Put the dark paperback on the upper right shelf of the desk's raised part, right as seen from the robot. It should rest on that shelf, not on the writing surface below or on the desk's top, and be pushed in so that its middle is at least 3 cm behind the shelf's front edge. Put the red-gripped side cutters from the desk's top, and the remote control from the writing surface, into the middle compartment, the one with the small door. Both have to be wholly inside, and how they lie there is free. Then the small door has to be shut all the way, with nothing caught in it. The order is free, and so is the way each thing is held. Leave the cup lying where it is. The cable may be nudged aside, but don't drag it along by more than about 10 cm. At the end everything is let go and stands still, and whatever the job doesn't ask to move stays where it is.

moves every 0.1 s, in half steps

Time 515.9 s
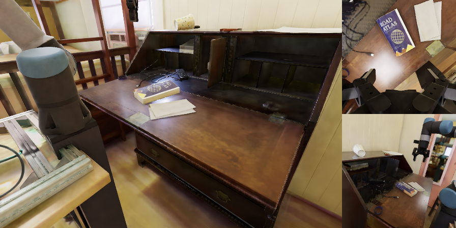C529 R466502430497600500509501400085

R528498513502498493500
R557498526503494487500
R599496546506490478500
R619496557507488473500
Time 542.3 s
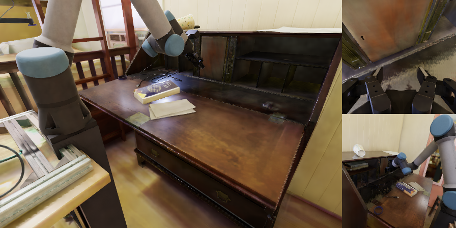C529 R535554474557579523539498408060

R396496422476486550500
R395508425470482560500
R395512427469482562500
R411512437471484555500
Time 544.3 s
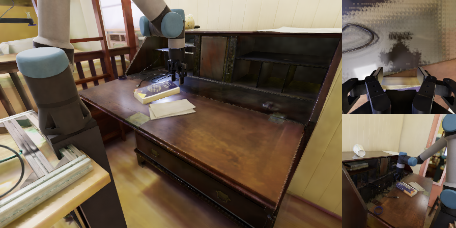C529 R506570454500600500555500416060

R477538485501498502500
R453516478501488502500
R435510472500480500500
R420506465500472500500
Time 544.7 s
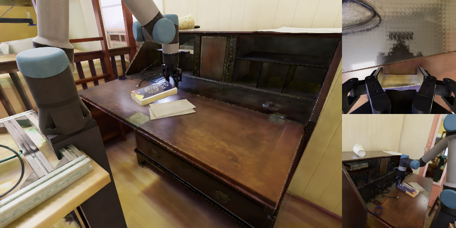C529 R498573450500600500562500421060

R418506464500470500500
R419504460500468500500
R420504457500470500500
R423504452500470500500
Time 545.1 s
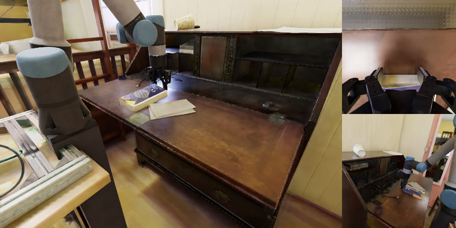C529 R485574444500600501574500433060

R426506447500470500500
R429506443500470500500
R432506440498470501500
R435504437498470501500
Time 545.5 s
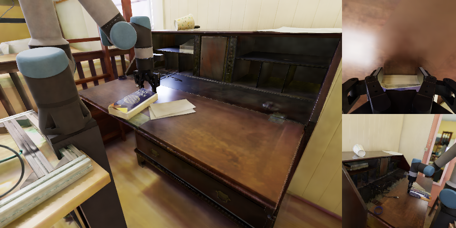C529 R470574432500600500587500451060

R437504434500470500500
R450504443500474500500
R460504451500480500500
R478504473500490500500
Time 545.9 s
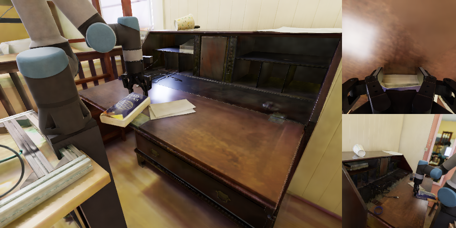C529 R462575423500600500594500465060

R488504487
R496502499
R498502499
R498502499
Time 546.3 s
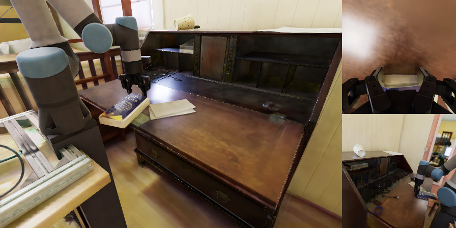C529 R461575422500600501594500465060

R498504499
hold
hold
hold
R501472504
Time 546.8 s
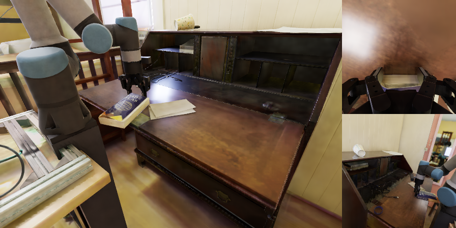C529 R461575422500600500594500465060

R502444508
R509420502503502503500
R512418493508504506500
R524432456524514519500
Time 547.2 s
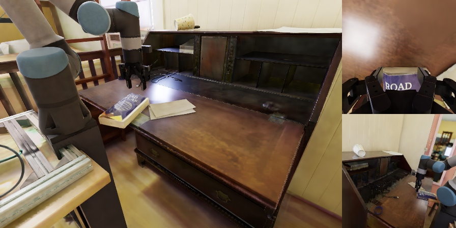C529 R462564422497600502593503464060

R532446427536522528500
R541460400544530534510
R544462395544530534510
R541466392545530536516
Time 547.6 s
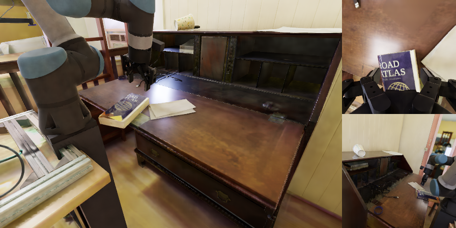C529 R469555404478592532581536453070

R539468392547530537508
R526476398547530537513
R515484403547530535507
R495496412545530536507
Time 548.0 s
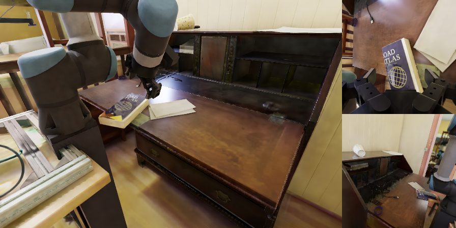C529 R472551386468571563559567455084

R484504417545530538500
R466518426545530538500
R455526431547530537500
R442534439547530537500
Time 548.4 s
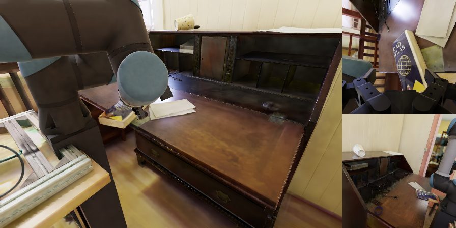C529 R466554372469541586532590470084

R438536440547530537500
R442546453540526535500
R451554465535524530500
R464566489527518524500
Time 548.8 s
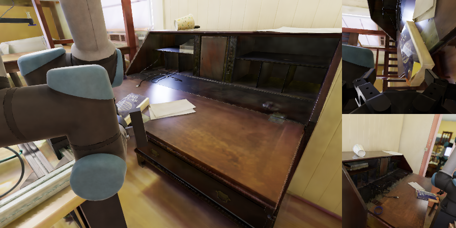C529 R457562365477514596511599488084

R474572503523514517500
R483566513516510512500
R487554514511508510500
R494528508505504505500
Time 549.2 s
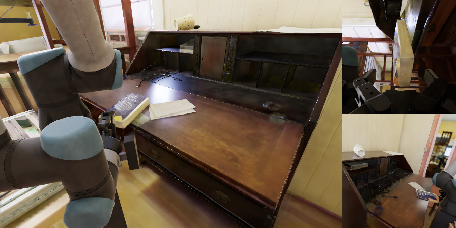C529 R453574366485500599501600500084

R497512503
hold
hold
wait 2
R498500517
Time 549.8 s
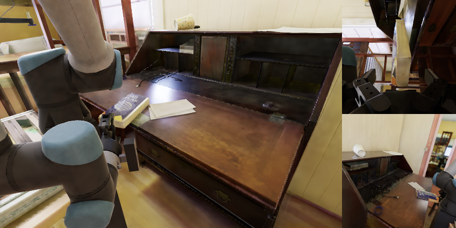C529 R452575367485499599501600501084

R497500534
R493500550
R492502554
R492502548
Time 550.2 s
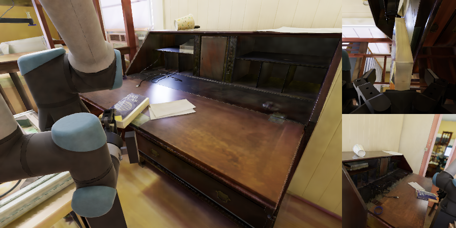C529 R451575374485499599501600501084

R496500538
R497498519500500500460
R499498511500500500460
R501500502500500500460
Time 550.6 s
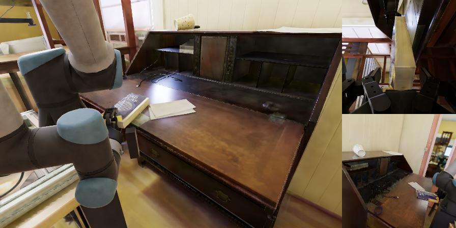C529 R450575379485499599501600501060

R501500502498500501460
R500500500498500501460
R500500500500500500460
R500500500500500500470
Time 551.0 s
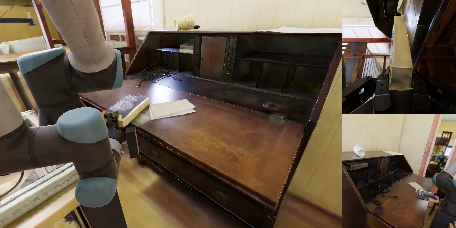C529 R450575379485500599500600500030

R500500500500500500470
R500498500500500500470
hold
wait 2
R509478495
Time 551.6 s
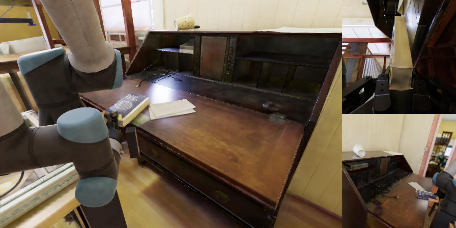C529 R450575379485500599500600500030

R518456491
R552438492500506500490
R578436498500512500490
R611436503498518501490
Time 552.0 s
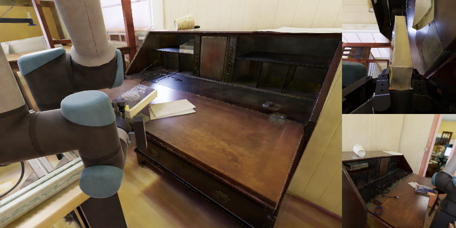C529 R461564378490499599500600501029

R624436506498522501490
R633436508500524500490
R633436510500524500490
R634438512500522500490
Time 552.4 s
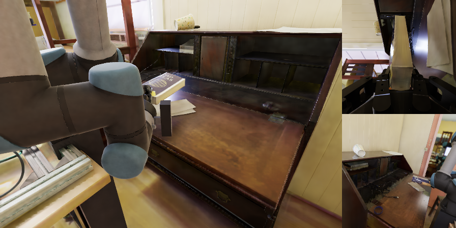C529 R485552379505499600500600501029

R632440512500522500490
R633444518499522498490
R632450522499522498490
R634458530498520499490
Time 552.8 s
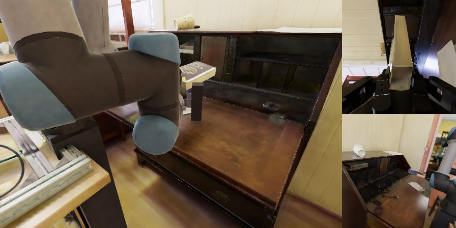C529 R509543383519499598501600501029

R633462533500518500490
R635468538500518500490
R634474543500518500490
R634484551500518500490
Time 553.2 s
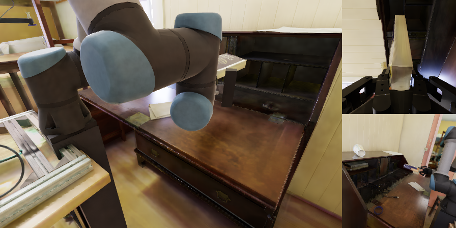C529 R534537390531500595501600500029

R633488555500516500490
R636492559500516500490
R636492559500516500490
R627494555500514500490
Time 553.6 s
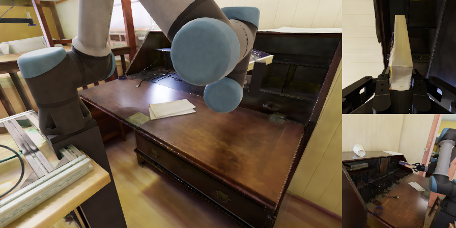C529 R556535399539500592500600500029

R615494550500514500490
R585496537500510500490
R561496527500508500490
R528498513
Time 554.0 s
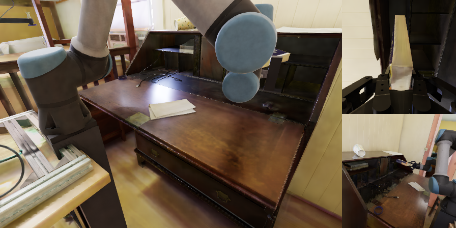C529 R574534406546500589500600500029

R512500507
hold
hold
R521502525
R542502547
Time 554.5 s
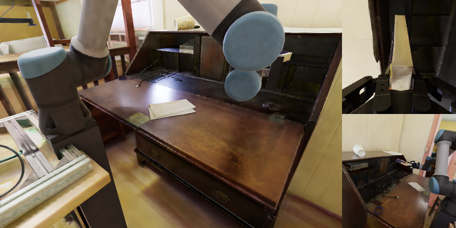C529 R577534409546500589500600500029

R566502576
R575502586
R581504594
R581504592
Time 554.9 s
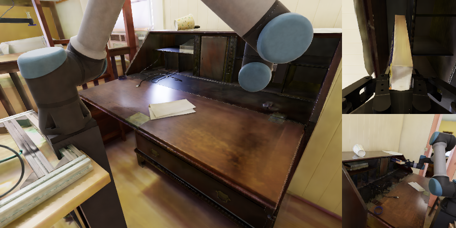C529 R590535424546500589500600500029

R569506581
R560506569
R542508549
R533508539
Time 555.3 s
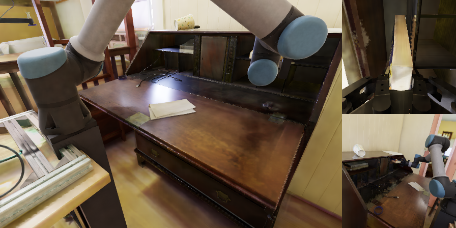C529 R600536436546500589500600500029

R527510530
R527512530
R515508519500500500540
R506504507500500500540
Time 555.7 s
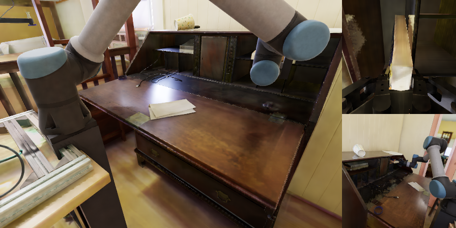C529 R604537441546500589500600500029

R500500500500500500540
R500500500500500500540
R500500500500500500534
R500500500500500500522
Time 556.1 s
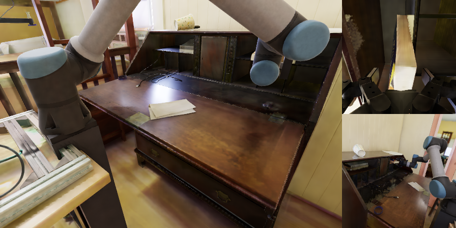C529 R604537441546500589500600500074

R500500500500500500510
hold
hold
R489498476
R477498452
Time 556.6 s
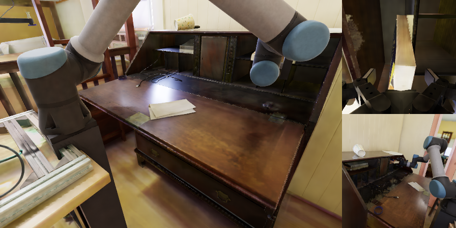C529 R603538438546500589500600500085

R456496414
R444494393
R443492387
R450492398
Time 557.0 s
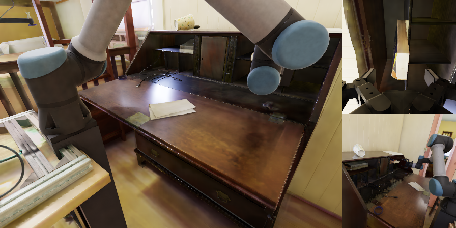C529 R594537421546500589500600500085

R463492425
R472494443
R486494473
R494496487
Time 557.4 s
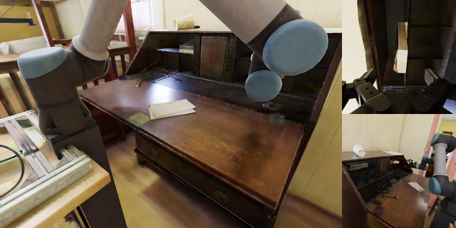C529 R589537412546500589500600500085

R499496498
R499496498
R499496498
hold
hold
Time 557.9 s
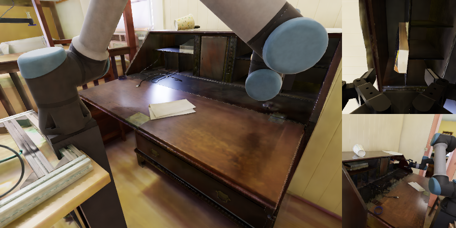C529 R589536412546500589500600500085

hold
hold
hold
hold
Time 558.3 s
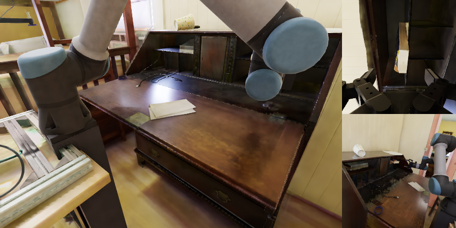C529 R589536412546500589500600500085

hold
hold
hold
hold
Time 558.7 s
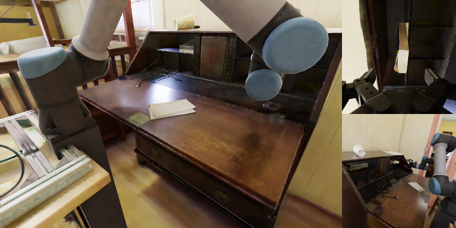C529 R589536412546500589500600500085

hold
hold
hold
hold
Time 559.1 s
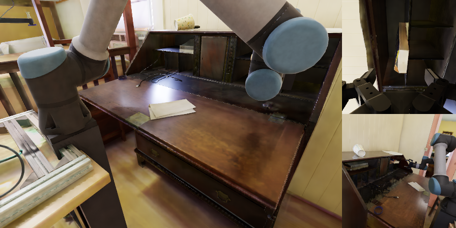C529 R589536412546500589500600500085

done
